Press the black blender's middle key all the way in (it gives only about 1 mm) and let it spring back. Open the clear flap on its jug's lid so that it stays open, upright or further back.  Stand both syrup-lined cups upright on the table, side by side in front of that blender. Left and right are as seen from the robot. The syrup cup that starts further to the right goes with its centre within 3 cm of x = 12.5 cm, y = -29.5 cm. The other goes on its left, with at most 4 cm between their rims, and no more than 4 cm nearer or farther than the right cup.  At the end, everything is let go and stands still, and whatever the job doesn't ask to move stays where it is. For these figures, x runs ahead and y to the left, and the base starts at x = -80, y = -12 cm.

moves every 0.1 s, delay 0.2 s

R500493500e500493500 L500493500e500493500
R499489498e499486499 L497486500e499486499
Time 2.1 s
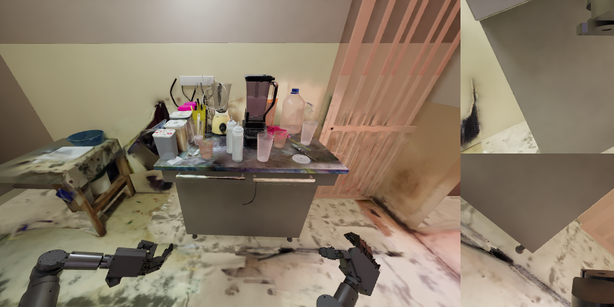C530 R617673342481568571402491483124e611637237 L410679347469548582595507532129e394632258 E500530

R499485498e499483499 L497482500e499483499
R500484499e500483499 L498483500e500483500
R500484499e500482499 L498482500e500482500
R500484499e500482499 L499482500e500482500
R500484498e500482499 L499483500e499482500
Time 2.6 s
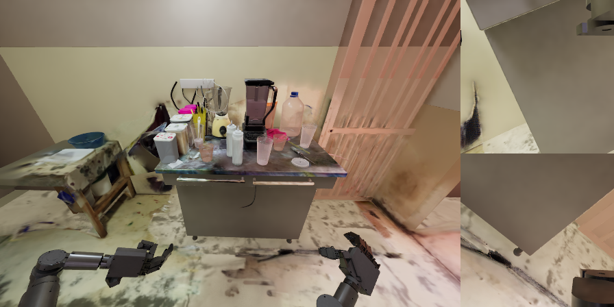C529 R613669343481568571402491483124e606634239 L406675348469548582594507532129e390630259 E500530

R500484499e500482499 L498483500e499482500
R500484499e500482499 L498482500e500482500
R499484499e500483499 L498482500e500483500
R499484498e500482499 L498482500e499482499
R500484498e500482499 L499482500e499482499
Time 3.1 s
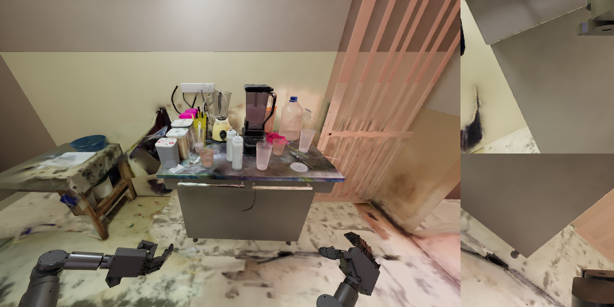C529 R612668342481568571402491483124e605633238 L405675348469548582595506532129e389629259 E500530

R500483499e500482499 L499482500e500482500
R500484499e500483499 L498483500e500483500
R500484499e500483499 L498483500e499483500
R500484499e499482499 L498482500e499482500
R499484499e499482499 L498482500e499482500
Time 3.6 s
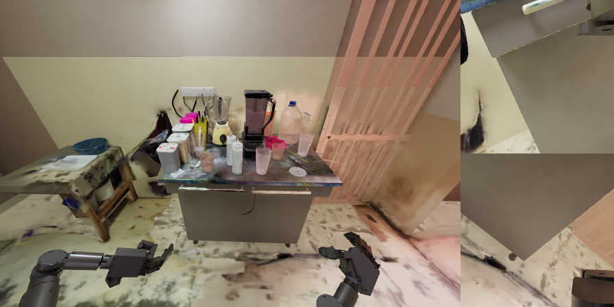C529 R612669345481568571402491482124e606634240 L405676349469548582594506532129e389630260 E500530

R499483499e500482500 L499482500e500482500
R500484498e500482499 L498482500e500482500
R500484498e500482499 L498483500e499482500
R500484499e500483499 L499483500e499483499
R500484499e500483499 L498482500e500483500
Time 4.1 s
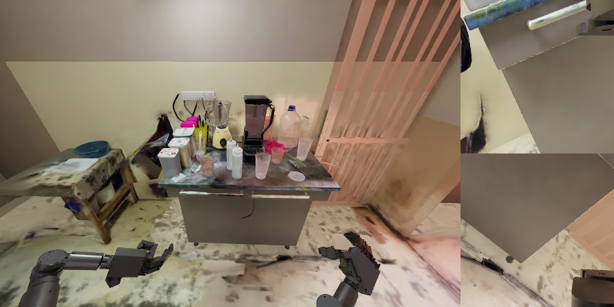C530 R612670345480568571402491482124e606636240 L405677348468548582594506533129e390632259 E500530

R499484499e499482500 L498482500e500482500
R499484499e499482500 L499482500e499482499
R500484499e500482499 L498482500e499482500
R500484498e500483499 L498483500e500482500
R500484499e500482499 L498483500e500482500
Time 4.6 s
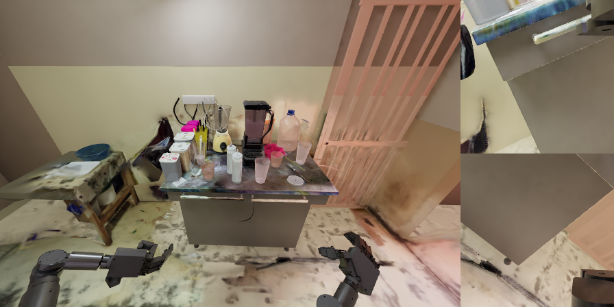C529 R612670342481568571402491483124e605635238 L406676349469548582595506531129e389631260 E500530

R500484499e500482499 L498482500e499483500
R499483499e500483499 L499482500e499483499
R499484499e500482499 L499483500e500482499
R500484499e499482499 L498483500e500482500
R500484498e500482499 L498482500e499482500
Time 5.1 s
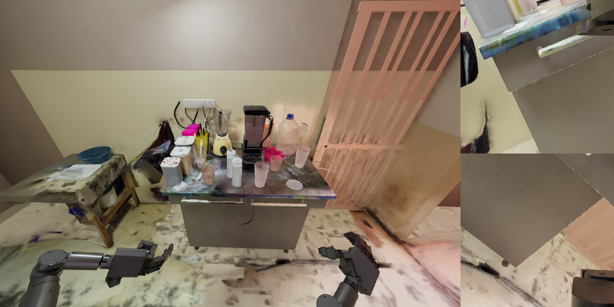C529 R613668344481568571402491482124e607633240 L406674349469548582594506532129e391629260 E500530

R500484498e500482499 L498482500e499482500
R500484499e500482499 L498482500e500482500
R499484499e499483499 L498482500e500483500
R500484499e500483499 L498482500e499483500
R500484499e500482499 L498483500e499482499
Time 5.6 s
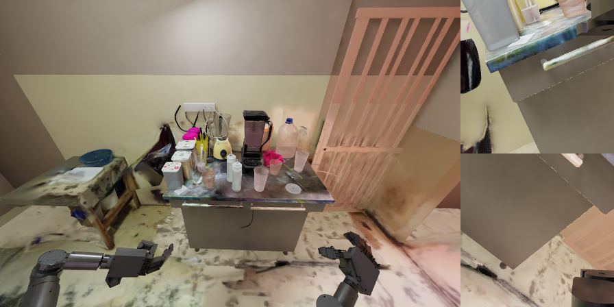C529 R612669345481568571402491482124e606634241 L406676349469548582594506532129e390630260 E500530

R500484499e500482499 L499483500e500482500
R500484499e500482499 L499482500e500482500
R500484498e500482499 L498482500e499482500
R499483498e500482499 L498482500e499482500
R499484499e500483499 L498482500e499483500
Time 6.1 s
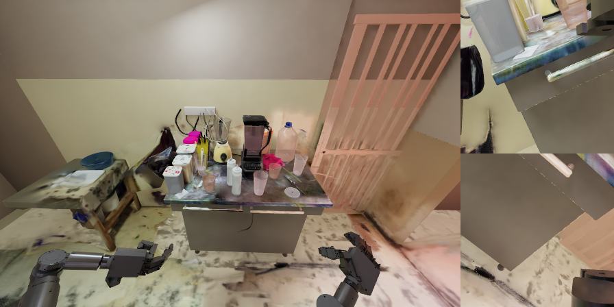C531 R611671341482568571402491484124e604636237 L404677348470548582595506531129e387632259 E500530

R500484499e500483499 L498483500e500483500
R500484499e500482499 L499483500e500482500
R500484499e499482499 L499482500e499482499
R500484498e500482499 L498482500e499482500
R500484498e500482499 L498482500e500482500
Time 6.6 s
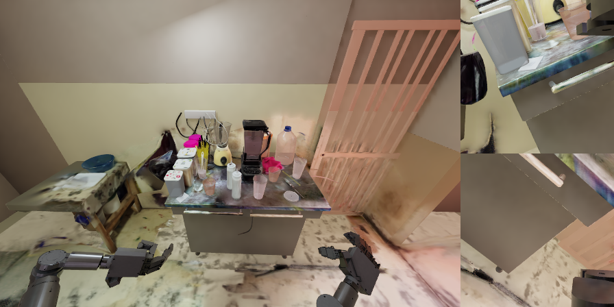C530 R615669343481568571402491482124e610634239 L409675347468548582594506533129e393630257 E500530

R500485499e500483500 L499483500e500483500
R499492499e500491500 L498490500e499491500
R499498499e499497499 L498497500e499497500
Re500500499 Le499500500
Re500500499 Le500500500
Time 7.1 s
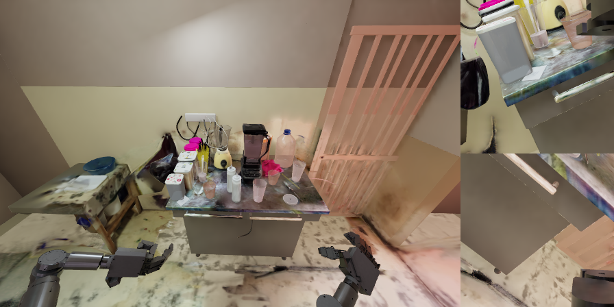C530 R613672344481568571402491482124e607637240 L407678349469548582595506532129e391633260 E500533

Re500500499 Le500500500
R500501499
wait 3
E500593
E500593
E500548
E500510
hold
